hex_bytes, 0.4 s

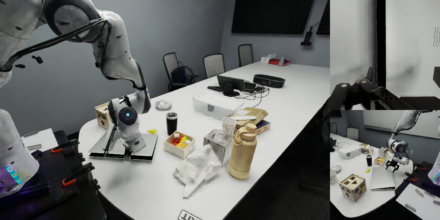R -192 589 717, -16 86 48, 10 -47 88, 87. Camera 639, -1 44 90, 100 1 0

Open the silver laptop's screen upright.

800807800800800800014
